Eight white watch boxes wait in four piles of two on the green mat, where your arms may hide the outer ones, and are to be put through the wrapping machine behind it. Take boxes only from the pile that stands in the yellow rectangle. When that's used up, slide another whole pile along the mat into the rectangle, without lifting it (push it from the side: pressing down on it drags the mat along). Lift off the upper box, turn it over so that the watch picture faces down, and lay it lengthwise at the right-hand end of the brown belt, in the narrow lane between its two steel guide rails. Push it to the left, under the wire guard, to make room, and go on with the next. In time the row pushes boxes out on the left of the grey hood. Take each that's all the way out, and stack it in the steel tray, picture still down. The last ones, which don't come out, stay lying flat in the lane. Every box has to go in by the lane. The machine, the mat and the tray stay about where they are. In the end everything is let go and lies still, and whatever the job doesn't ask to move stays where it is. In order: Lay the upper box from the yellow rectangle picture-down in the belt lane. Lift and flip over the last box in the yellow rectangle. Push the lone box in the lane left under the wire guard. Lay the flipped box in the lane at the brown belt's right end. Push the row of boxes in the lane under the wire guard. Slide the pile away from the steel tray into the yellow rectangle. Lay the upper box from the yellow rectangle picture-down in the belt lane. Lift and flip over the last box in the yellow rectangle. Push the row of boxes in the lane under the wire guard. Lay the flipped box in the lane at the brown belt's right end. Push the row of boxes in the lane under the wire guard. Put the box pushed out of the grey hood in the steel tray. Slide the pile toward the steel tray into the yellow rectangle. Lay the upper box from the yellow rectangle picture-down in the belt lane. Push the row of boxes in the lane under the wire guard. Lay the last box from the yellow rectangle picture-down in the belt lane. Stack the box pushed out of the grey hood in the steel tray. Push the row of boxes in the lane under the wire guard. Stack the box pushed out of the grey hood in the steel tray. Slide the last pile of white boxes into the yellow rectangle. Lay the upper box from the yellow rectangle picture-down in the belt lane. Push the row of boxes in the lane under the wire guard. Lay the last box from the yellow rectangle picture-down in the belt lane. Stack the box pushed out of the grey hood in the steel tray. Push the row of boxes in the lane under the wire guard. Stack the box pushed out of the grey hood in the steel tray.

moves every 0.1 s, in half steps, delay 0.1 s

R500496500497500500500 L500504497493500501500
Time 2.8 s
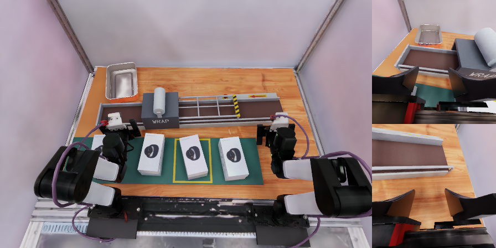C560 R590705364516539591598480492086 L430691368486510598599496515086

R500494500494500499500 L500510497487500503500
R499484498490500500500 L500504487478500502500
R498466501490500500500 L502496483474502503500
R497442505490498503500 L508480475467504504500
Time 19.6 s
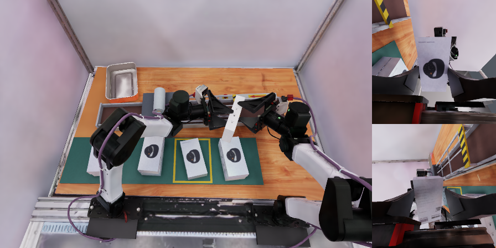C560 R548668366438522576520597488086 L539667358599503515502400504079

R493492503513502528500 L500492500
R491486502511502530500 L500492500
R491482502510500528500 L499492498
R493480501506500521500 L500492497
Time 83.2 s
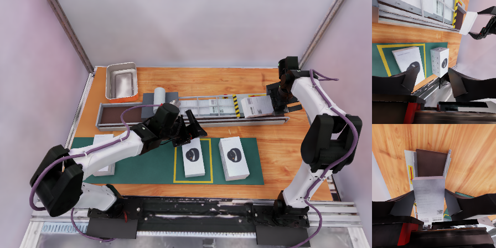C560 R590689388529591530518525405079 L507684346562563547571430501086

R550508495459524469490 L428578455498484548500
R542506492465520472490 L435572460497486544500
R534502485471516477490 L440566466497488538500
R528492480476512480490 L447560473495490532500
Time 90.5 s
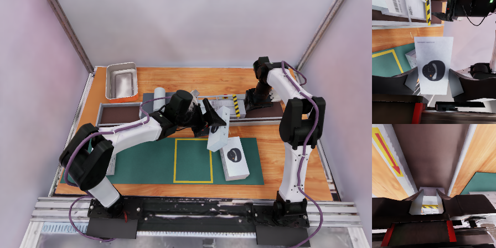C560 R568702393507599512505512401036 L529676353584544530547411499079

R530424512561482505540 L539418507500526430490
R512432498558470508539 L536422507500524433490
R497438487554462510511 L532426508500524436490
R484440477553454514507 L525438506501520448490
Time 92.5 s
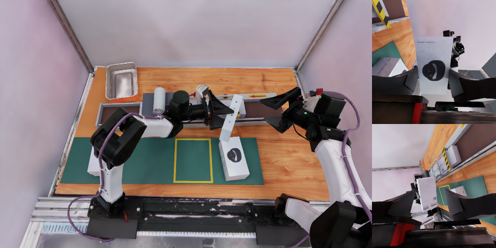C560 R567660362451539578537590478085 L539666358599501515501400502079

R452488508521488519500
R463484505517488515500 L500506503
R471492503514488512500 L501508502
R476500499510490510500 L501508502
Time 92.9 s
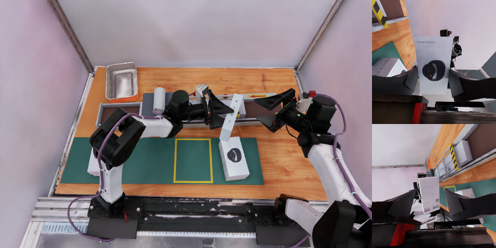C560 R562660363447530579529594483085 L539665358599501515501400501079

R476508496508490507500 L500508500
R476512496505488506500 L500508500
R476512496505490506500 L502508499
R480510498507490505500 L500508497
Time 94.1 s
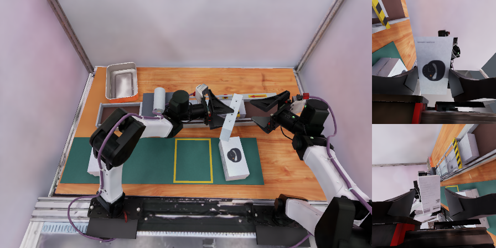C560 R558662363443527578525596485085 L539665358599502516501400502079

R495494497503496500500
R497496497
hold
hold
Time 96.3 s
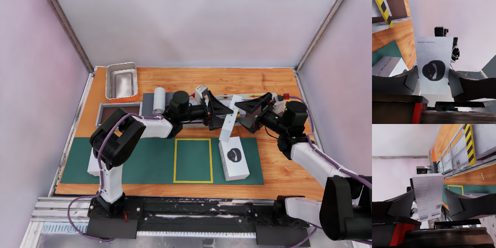C560 R545667365435521573520597490085 L538667358599503516503400504079

R496498514509508531500 L501490502
R494492512509506531500 L500490500
R493486511508506529500 L502490499
R496484508505504522500 L502490499
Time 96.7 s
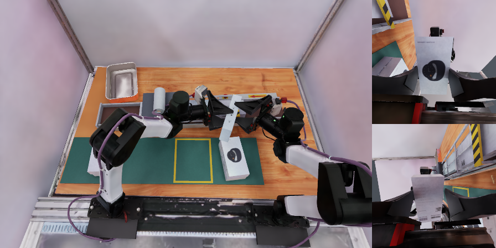C560 R544668366433510574508599493085 L538667359598504517503400504079

R501484507504506515500 L502490499
R504486505503506507500 L502492499
R504492505502506506500
R505496506501506504500
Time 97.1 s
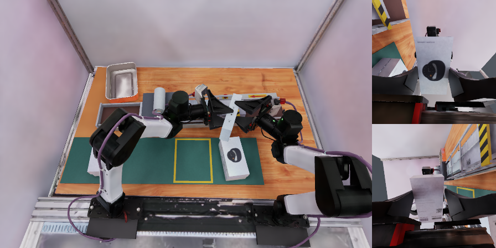C560 R543667367433505574501600494085 L538666359599501517501400502079

R505496506503506503500
R505498506
R504502505
R503504503
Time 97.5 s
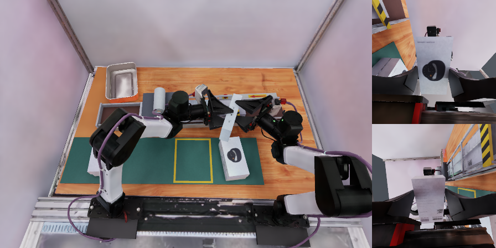C560 R543666367434503575500600496085 L538666358599501516501400502079

hold
L501504502
L500506500
L500506500
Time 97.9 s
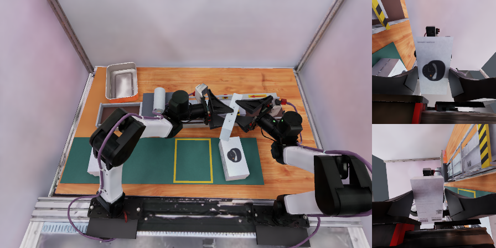C560 R543666367435503576500600496085 L539665359599501516501400501079

L498504501
L498504501
hold
hold
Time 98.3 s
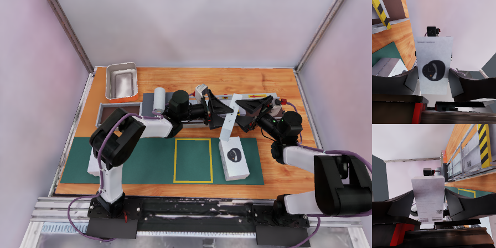C560 R543666367435503576500600496085 L539666359599502516501400502079

hold
R501496502500500500481 L500502497
R504492502502500499481 L502502496
R503494500500500500486 L500502497500500500514
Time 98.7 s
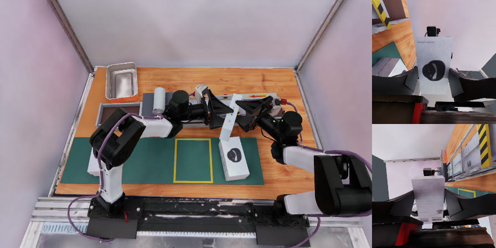C560 R543666367435503576500600496080 L539666359599502516501400502079

R501494502500500500488 L500502500500500500507
R500496500499500498488 L498500501500500500507
R500496500500498500488 L498500501
R504494502502500499490 L497500505
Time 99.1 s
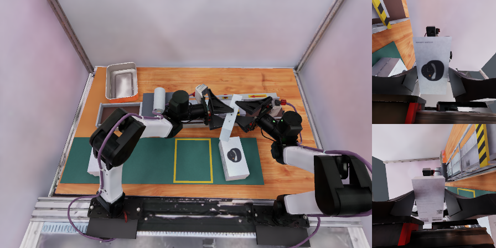C560 R543667367435504576500600494079 L539666359599502516502400503085

R508494504502502499490 L493500508
R523504510497508497490 L485504520500494500500
R537512517492512496490 L477506532500492503500
R549528519480518488490 L460510545493482508500
R563542524469524481490 L442514559490474513500
R567542526461528475490 L423510554486466521500
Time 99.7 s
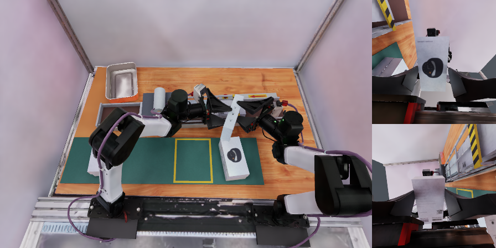C560 R546669368438509578501599489079 L536667361598504518504400505086

R568534527461528470490 L410504544481460528500
R564510531466526468490 L404518521475458536500
R564498528468526467490 L404538508468458544500
R564498525468526467490 L401558505464456547500
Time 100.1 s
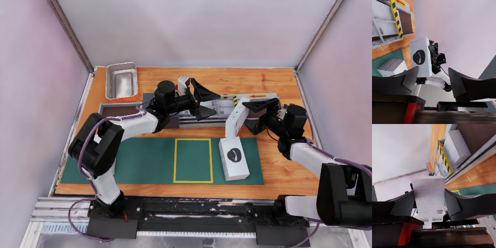C560 R555677372451533581511594468079 L524658368593510535508401509086

R564502523465526466490 L397568506461454550500
R566502521465528466490 L394578506461454550500
R568502520465528466490 L391586505461454550500
R568508520462528466490 L390598504459454551500
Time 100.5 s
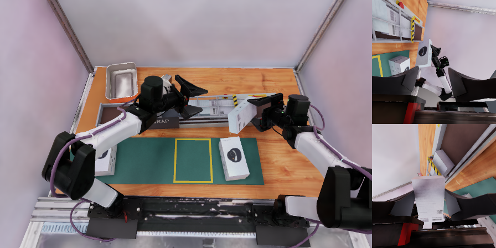C560 R562679375467553578520585451079 L511655369582527551518404521086

R568516517458528467490 L389602502459454551500
R567516516458528467490 L388602501458454550500
R567512513458528467490 L386594499461454550500
R568508512460528466490 L385586498464454547500
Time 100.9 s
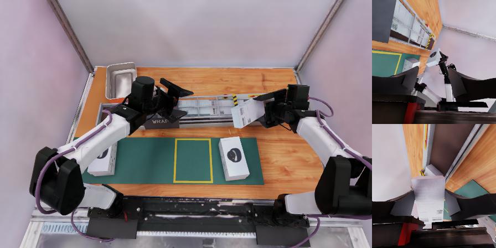C560 R571682379486572569524570432079 L496661370563547561528412540086

R566506508460528466490 L385576498466456548500
R563506505457528465490 L384568496468456546500
R561506502457528465490 L381564496465454546500
R562504501457528465490 L381564493465454546500
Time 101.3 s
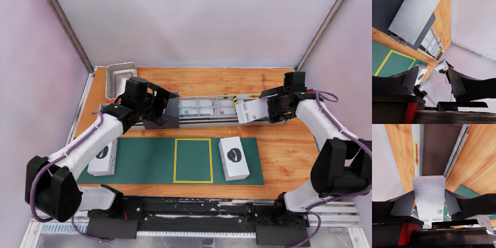C560 R579686382506584553525550417079 L482667370541564565532423555086

R564504497455530467490 L379562490465454546500
R564502497455530467490 L379562487464452544500
R564500497457530465490 L378562485462452546500
R562502497457530465490 L378564485462452546500
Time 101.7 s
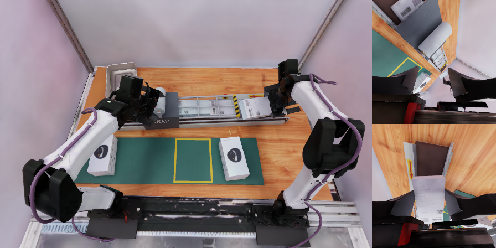C560 R587689386524591534521529407079 L468669371517575564531434569086

R559502496457530465490 L378570485461452547500
R557506503461528467490 L378578483460452545500
R555510504462526469490 L378578480460452545500
R548510505471522474490 L380578479461454544500
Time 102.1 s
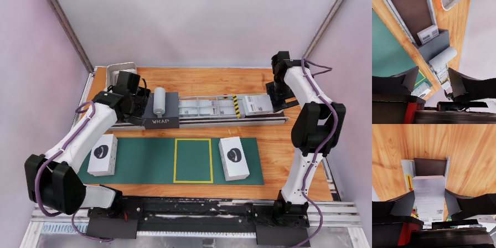C560 R593693392539591515513510401079 L454673372492582557524446581086

R542508507477518478490 L382576477462454546500
R532494492483514483490 L383574473461456547500
R525480483489510486490 L384572470461456547500
R521474475493508488490 L386566474462456546500
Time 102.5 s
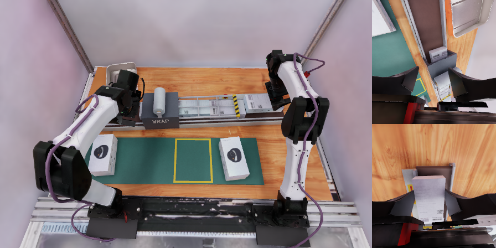C560 R596698397545589505507502400079 L441681372470585543514459590086

R520474476494506489490 L387564475464456542500
R519474479495504491490 L398558485469462538500
R516476479494504492490 L412554489471468534500
R515476480495504494490 L433542487473478527500
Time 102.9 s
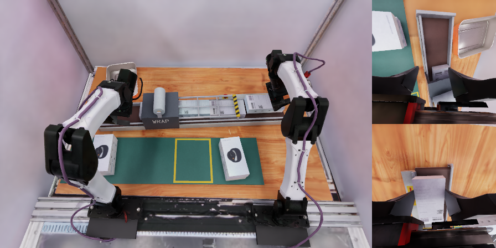C560 R597698396547588503506500400079 L428687374452583528501468595086

R512478486 L451536491476486522500
R508484491 L462532492478490518500
R502488496 L468532492479492515500
R500490500 L470534491480494514500
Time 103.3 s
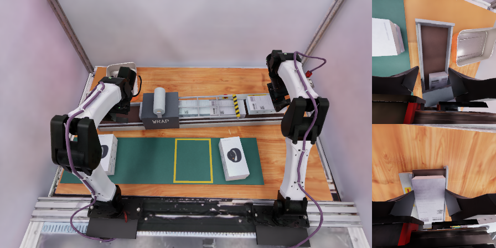C560 R598696394550587500504497400079 L424689378447582524496470595086

R500490503 L472534484477494513500
R500492503 L472532481479496512500
R498494504 L474532487480496514500
R498494504 L473534486479496512500
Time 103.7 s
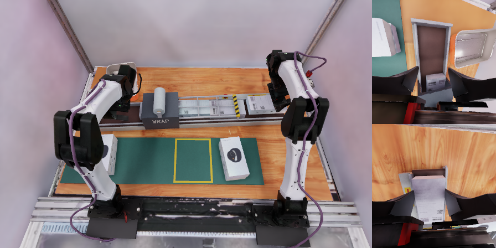C560 R598696394550587500504497400079 L424690381447582523495470595086

R498494504 L474534487479496512500
R500494503 L475532482479496512500
R500494503 L477530475479498512500
R498494504 L479528471479498512500
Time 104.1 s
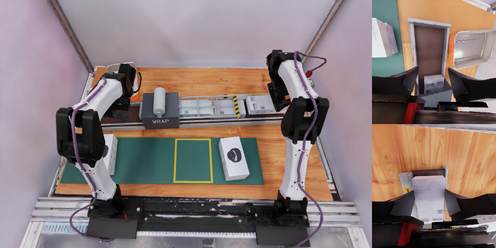C560 R598696394550587500504497400079 L423691383447582522494471595086

R498494504 L479528471479498512500
R498496504 L478528469479498512500
L479528471479498512500
L479524471482498512500
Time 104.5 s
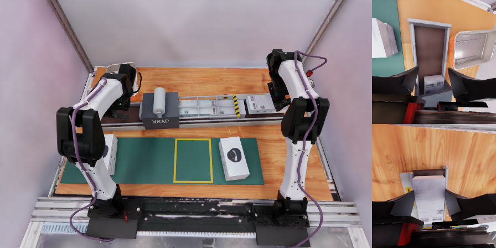C560 R598695394550587500504498400079 L423692383446582521494472596086

L483516475485498510500
L489506483491500508500
L494502489495500504500
L498502494
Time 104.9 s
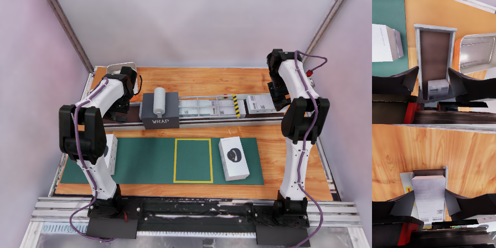C560 R598695394550587501504498400079 L421694380442580515495478597086

hold
hold
hold
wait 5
R500508503501500502490
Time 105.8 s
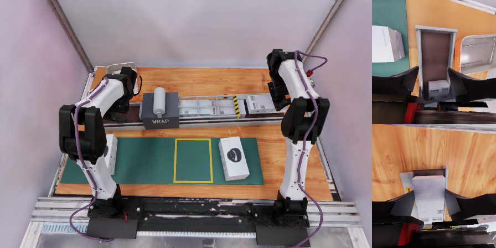C560 R598695394550587501504498400079 L420694380442580514495479598086

R502516506505500503490
R501530504
R501544502
R502550496498500504490
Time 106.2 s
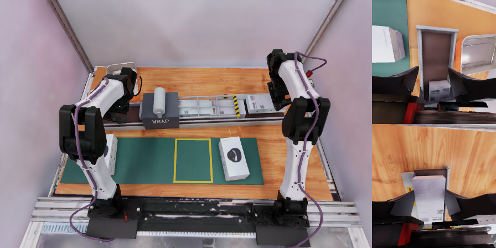C560 R598696395550587503504501400079 L420695379442580514495479598086

R502552493495500504490
R504542489494500502490
R506532488494500502490
R505518491494500502514
